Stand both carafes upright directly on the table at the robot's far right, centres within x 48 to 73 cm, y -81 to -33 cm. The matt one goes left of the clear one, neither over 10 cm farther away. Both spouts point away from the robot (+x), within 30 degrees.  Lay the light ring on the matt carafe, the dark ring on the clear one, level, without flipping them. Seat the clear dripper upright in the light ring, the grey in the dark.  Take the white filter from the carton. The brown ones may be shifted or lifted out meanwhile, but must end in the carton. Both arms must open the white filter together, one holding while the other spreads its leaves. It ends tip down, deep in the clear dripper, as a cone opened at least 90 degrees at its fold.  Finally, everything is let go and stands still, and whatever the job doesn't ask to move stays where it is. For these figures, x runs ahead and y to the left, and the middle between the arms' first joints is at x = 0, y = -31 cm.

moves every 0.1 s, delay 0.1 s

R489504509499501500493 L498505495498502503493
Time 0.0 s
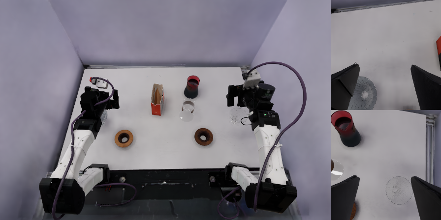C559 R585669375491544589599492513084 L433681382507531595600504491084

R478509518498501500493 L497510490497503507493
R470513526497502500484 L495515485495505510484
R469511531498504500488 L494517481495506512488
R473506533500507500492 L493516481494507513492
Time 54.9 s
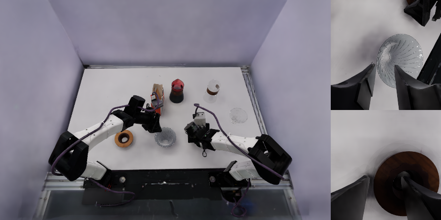C559 R545732350508576565599489500051 L495708348576561522554458427029

R501504502498499497500 L469502502507475502505
R503504500498499497500 L468508505507471503507
R503504500498499497500 L468509506507470504500
R503504500498499497460 L468507507507469504505
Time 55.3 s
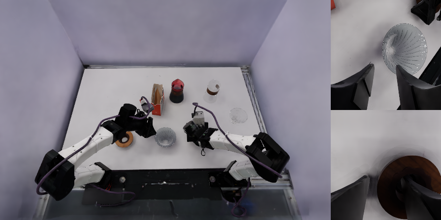C559 R545732350508576565599489500051 L486710346569561540569462439037

R503504500498500497460 L469505507507469505500
R504504499498500497461 L468507507507468505505
R505504498498500497467 L466508507507467506500
R505504498498501498467 L463510506506466506505
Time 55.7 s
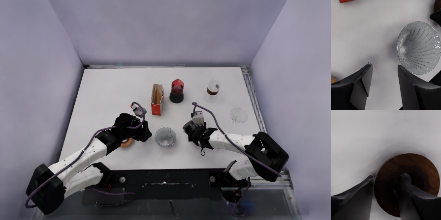C559 R544732351508576565599489501034 L480712344556560558583467455042

R505504498498501498467 L461510506506466507500
R505493499498501498490 L459511504505465508505
R505482500498501498490 L457513503504465509500
R509472509498500498490 L456514502503465509500
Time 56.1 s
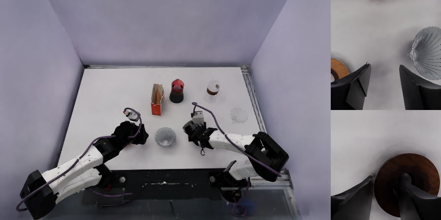C559 R545732350509577563599487501034 L474713344538558572592471475048

R510461520 L455514502503466509500
R507460525 L459511502503471508500
R507461530503497501490 L461509501503474508500
R508465531502496500490 L463508501503475508500
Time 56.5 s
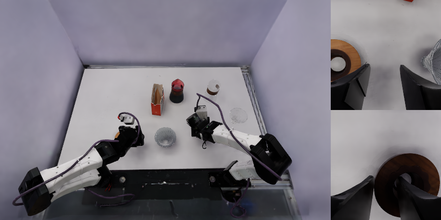C559 R549725356511578562599487499034 L467716344519559579597474496048

R510465535502496500490 L464508500503476509500
R510463539503495500490 L466507500503478509500
R509464539502494500490 L468505500504481509500
R509467538502494500490 L471503501504483508500
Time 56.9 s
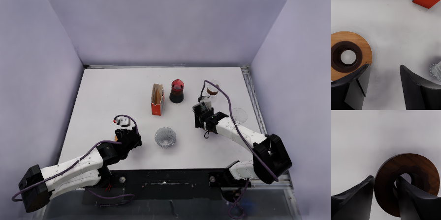C559 R554716366511578562599487500034 L462718343505559581596476511048

R509466538502494500490 L476500502504487507500
R509465539502494500490 L479498503504490507500
R509464538502494500490 L481497503504492507500
R510463539503495500490 L483497503503494507500
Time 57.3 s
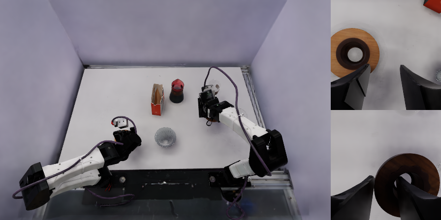C559 R558709377509579561599487502034 L459719343499558581596477518048

R510464538503495500490 L484497502503494507500
R510465536503495500490 L485497502503495507500
R505473525502495500490 L487496503503495506500
R504475521502496500490 L491496503503497505500
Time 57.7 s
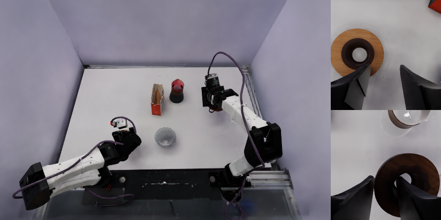C559 R562702388508578562599487503034 L457719342495558581596480520048

R503477518502496501490 L495496503502498503500
R504475521503497501490 L498496502
R505475521504498501490 L501496501
R503477517504498501490 L502497501
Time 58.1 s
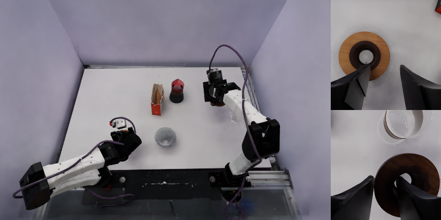C559 R564699392507580560599487505034 L455719343491556582596483522048

R501479515504497501490 L503498501
R501480514504498500490 L502499500
R502480514505498500490
R502479515505498500490 L502499500
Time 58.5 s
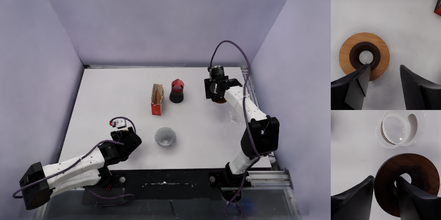C559 R565697394506580560599487507034 L455718343491556582596483522048

R502479514505498501490
R501479514505499501490
R500481511505499501490
R499483509505499501490
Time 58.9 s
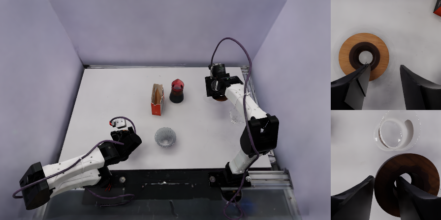C559 R566696396506580560599487507034 L455718343491556582596483522048

R499484508505499501490
R499484508505499501490
R499484508505499501490
R499484508506499501490
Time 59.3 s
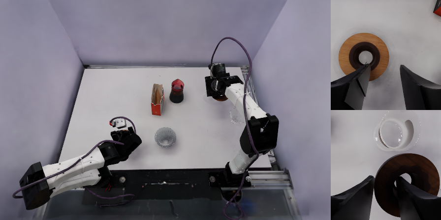C559 R566696396506580560599487508034 L455718343491556582596483522048

R499485508505500501490
R499489506504500500490
R499491505504500500490
R499495502
